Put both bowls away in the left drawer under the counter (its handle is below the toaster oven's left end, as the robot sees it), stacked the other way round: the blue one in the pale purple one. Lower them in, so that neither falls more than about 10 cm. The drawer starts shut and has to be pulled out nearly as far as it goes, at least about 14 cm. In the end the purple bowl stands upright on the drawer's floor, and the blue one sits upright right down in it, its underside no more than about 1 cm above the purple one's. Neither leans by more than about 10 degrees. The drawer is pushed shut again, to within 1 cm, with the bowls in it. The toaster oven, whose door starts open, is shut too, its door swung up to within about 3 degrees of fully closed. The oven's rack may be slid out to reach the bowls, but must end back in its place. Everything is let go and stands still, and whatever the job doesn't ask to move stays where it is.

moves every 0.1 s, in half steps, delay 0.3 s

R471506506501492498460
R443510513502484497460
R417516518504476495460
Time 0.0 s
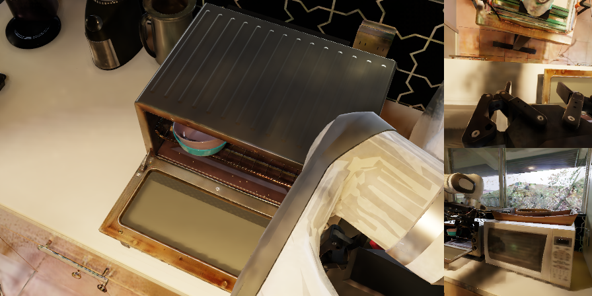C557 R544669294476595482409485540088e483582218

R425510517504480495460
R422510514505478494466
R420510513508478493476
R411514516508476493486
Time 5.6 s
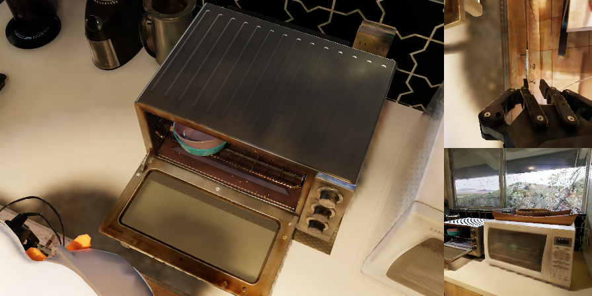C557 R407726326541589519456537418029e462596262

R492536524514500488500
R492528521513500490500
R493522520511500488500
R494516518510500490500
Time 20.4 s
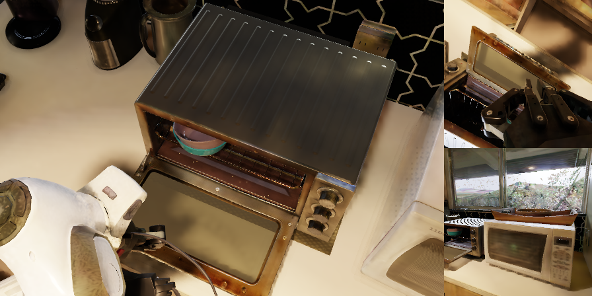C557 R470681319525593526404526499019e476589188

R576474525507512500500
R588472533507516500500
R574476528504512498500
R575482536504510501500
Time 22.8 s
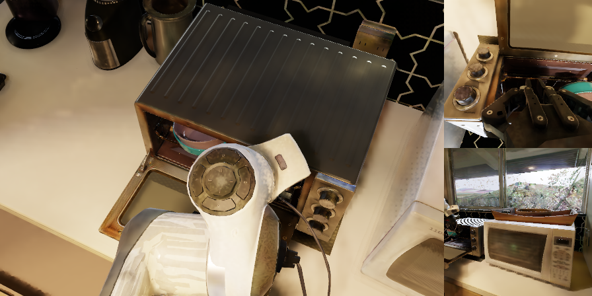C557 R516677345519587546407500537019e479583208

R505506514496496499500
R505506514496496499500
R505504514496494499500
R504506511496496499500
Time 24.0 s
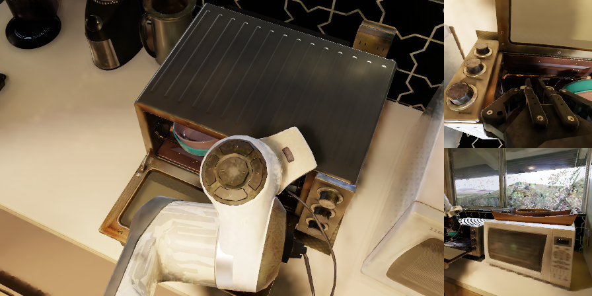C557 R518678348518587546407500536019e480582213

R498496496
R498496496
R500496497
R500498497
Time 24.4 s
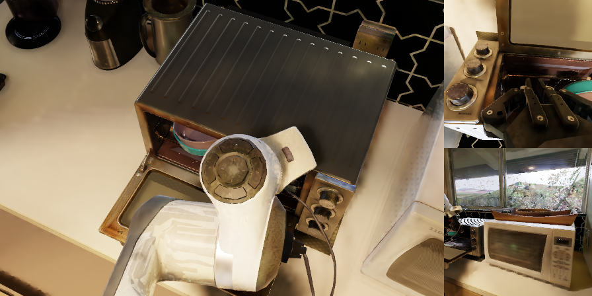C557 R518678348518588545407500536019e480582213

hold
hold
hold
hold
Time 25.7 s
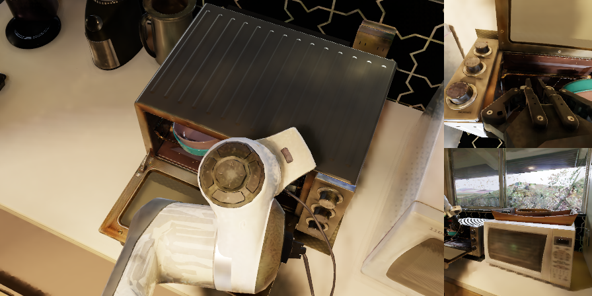C557 R519678349519586547407500536019e480582214

R508530539514500495500
R505526534512500497500
R503522530510500497500
R501520528510500497500
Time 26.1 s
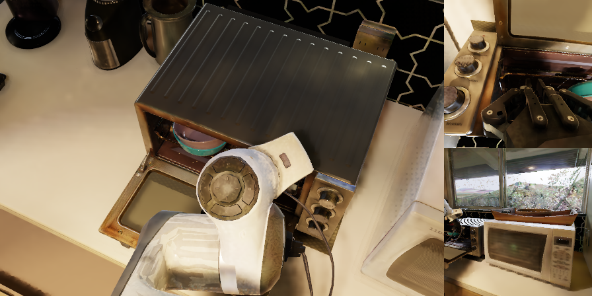C557 R521682353522582552407502537019e480582220

R501518528510498497500
R501520528510498497500
R500522527508498499500
R498518526507498500500
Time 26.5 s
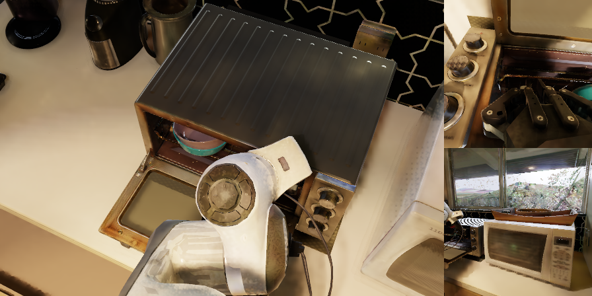C557 R522685356524580554407503537019e480582225

R495514524506498502500
R493510522505498504500
R493506520505496504500
R493504520505496504500
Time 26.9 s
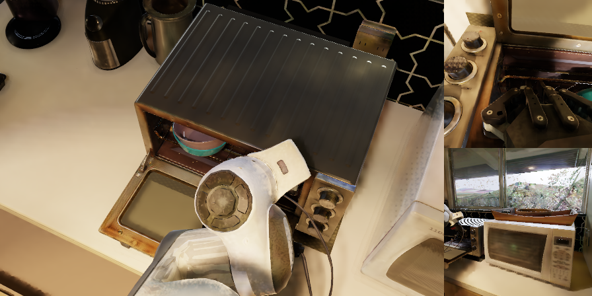C557 R523687357526579556407504538019e480582227

R491504518505496504500
R492504517505496504500
R495502514
R497500510
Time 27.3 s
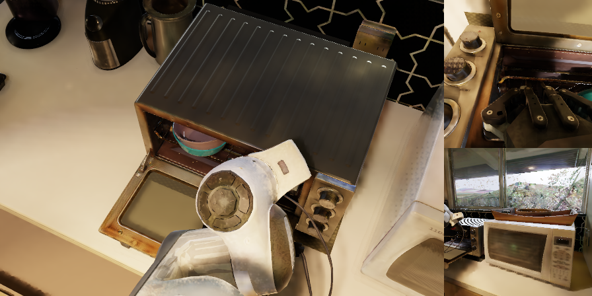C557 R523687357525579556407503538019e480583228

R499498504
hold
hold
hold
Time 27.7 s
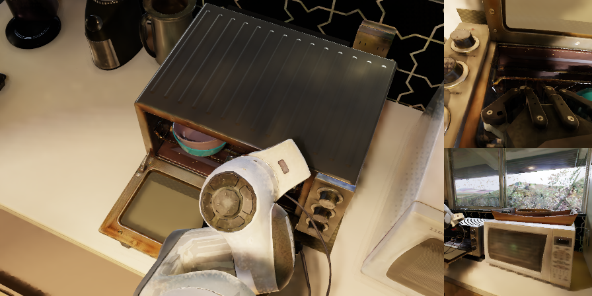C557 R522688359523578558407501537019e482583230

hold
hold
hold
hold
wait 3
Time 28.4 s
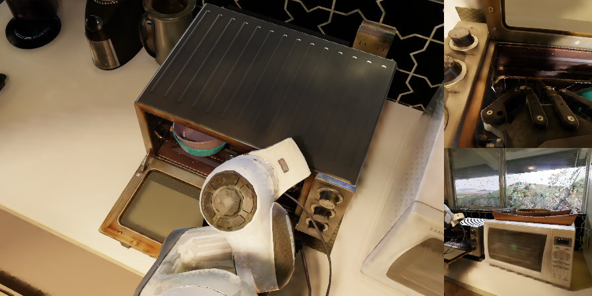C557 R522688360523578558407501536019e482583230

hold
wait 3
R501502496
R501502496
R501502496
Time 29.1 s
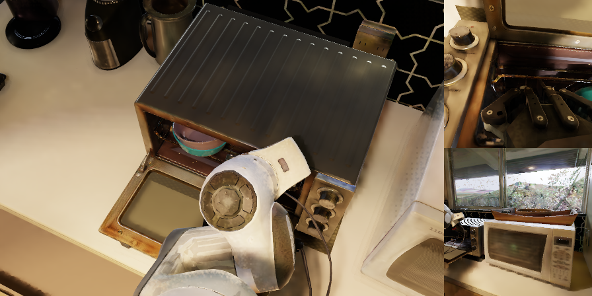C557 R522688360523578558407501536019e482583230

R493504482
R487504468
R478502449497500500500
R471500438493500502500
R463502422486500505500
R458506409480500510500
R454508401476500512500
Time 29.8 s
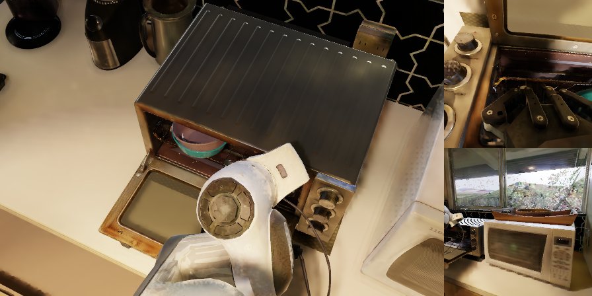C557 R521688356524578558407502536019e481582227

R451508399475500514500
R451508399475500514500
R451508399474500515500
R462508424482500511500
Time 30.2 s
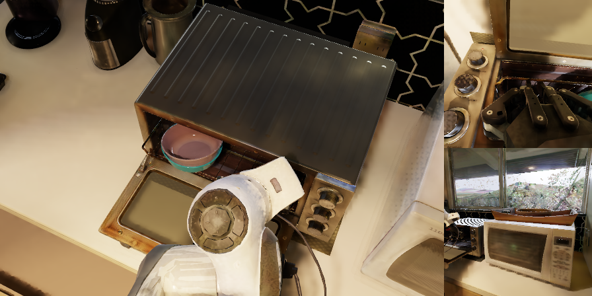C557 R517688346521583552406502535019e480582216

R473506450488500509500
R483478472492500507500
R490450487494500505500
R487410488491492498500
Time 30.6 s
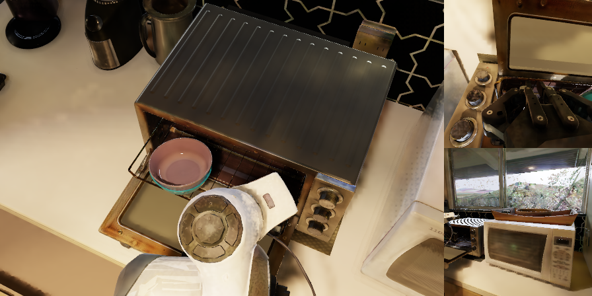C557 R512688334518588544406501535019e479584203

R484374488490484490500
R457380501488482489500
R433400510490484490500
R418430519490486490500
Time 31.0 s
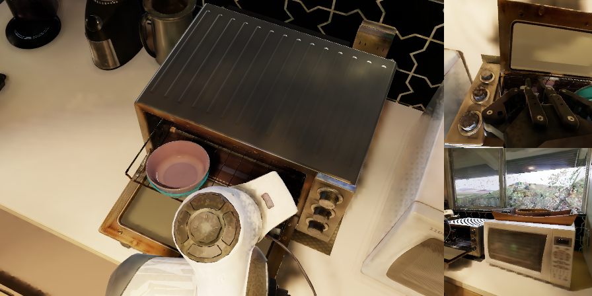C557 R511682331518589541406504533019e478586196

R407458531490490493500
R404474538489494494500
R401482543491496496500
R424492538491500498500
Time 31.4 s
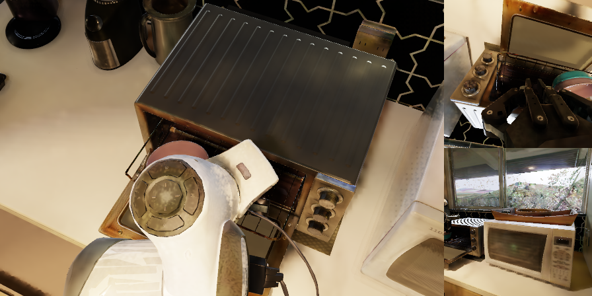C557 R504667332521589541404511524019e477588189

R424494541491500498500
R421494543491500498500
R414492545491500498500
R423494540491500498500
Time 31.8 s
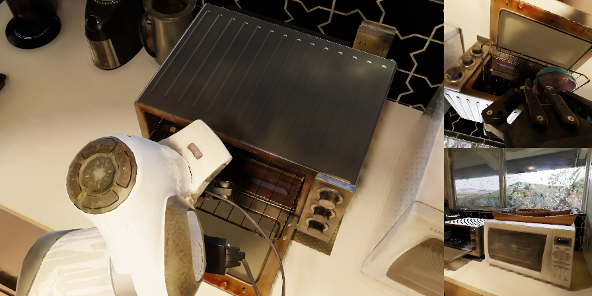C557 R492664335522589541403516519019e475588191

R430494537491502498500
R440496533493502500500
R446496532493502500500
R451498529493502500500
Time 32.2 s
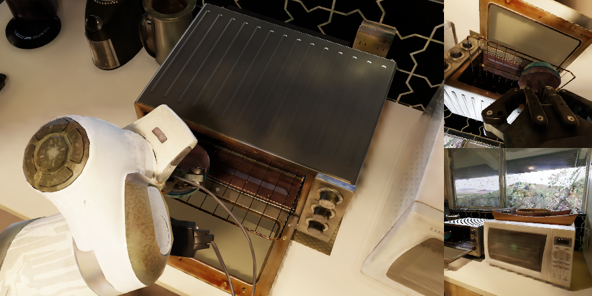C557 R482663340523589540403518516019e474586196

R456498525493504500500
R460498523493504500500
R464500521493504500500
R466500519494504498500
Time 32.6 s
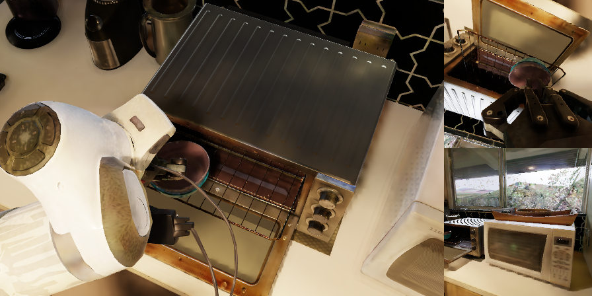C557 R476662342523589540403519514019e474585199

R466500519494504498500
R466500519494504498500
R472500517494504501500
R478502513494504501500
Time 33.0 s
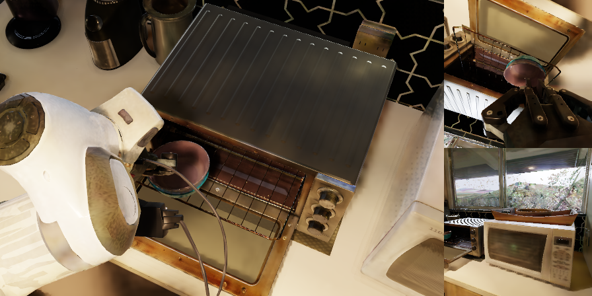C557 R473661344524589539403520513019e474585201

R483502512494504501500
R483502510494504501500
R483502510494504501500
R483502510494504501500
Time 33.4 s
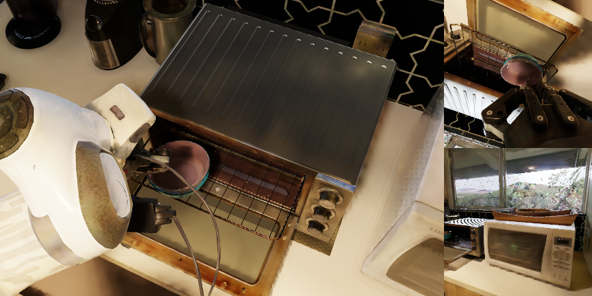C557 R471661345524589539403520513019e474584203

R486502509
R490504507
R495502506
hold
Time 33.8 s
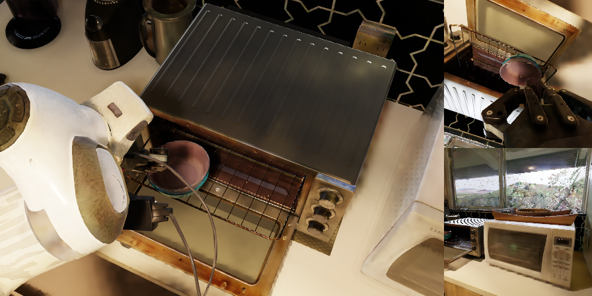C557 R470661345524590537403521513019e474584204

hold
R502498497
R504498495
R504498495
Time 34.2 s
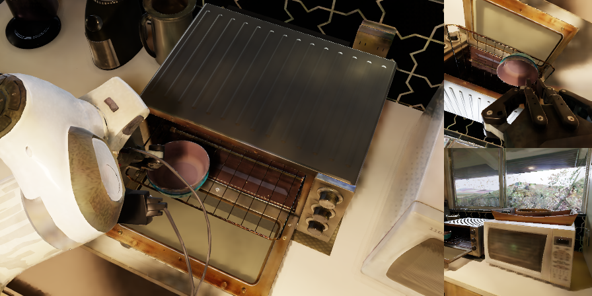C557 R469662347524590536403520514019e474584206

R504498495
R504498495
R504498495
R504498495
R504500495
R502500497
R502502497
R502504497
R502504497
